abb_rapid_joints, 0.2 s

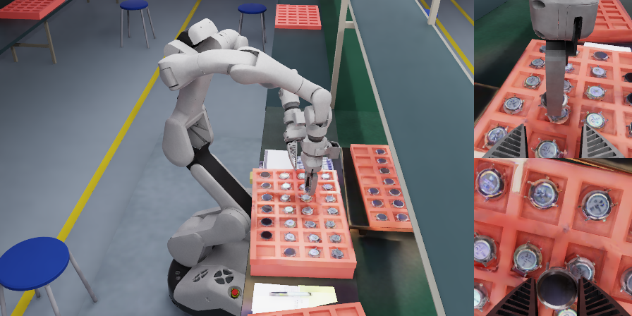R joints 46 -1 -148 -66 132 -58 14, 387 -80 166, -3 4 -100, 65 -76 -5, 41. L joints 64 46 18 -142 -58 64 5, 327 -9 207, 51 -61 -60, -76 -64 1, 55. Base. Head 0 55. Camera 868 -1489 1309, -41 72 -56, 87 50 0
T_ROB_R: MoveAbsJ [46.2,-1.5,-148.0,-66.3,132.4,-58.1,14.3], vmax, fine, tool0;
T_ROB_R: g_MoveTo 40.8;
T_ROB_L: MoveAbsJ [63.9,46.4,17.7,-141.6,-57.6,64.5,4.7], vmax, fine, tool0;
T_ROB_L: g_MoveTo 54.6;
Set_base [0.0,0.0,0.0];
Set_head [0.0,55.3];

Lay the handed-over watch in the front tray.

T_ROB_R: MoveAbsJ [46.8,-4.6,-149.5,-68.8,131.0,-57.3,14.7], vmax, fine, tool0;
T_ROB_R: g_MoveTo 35.9;
T_ROB_L: MoveAbsJ [64.6,49.2,16.1,-142.9,-60.8,63.6,6.0], vmax, fine, tool0;
T_ROB_L: g_MoveTo 56.5;
Set_base [0.0,-0.2,0.0];
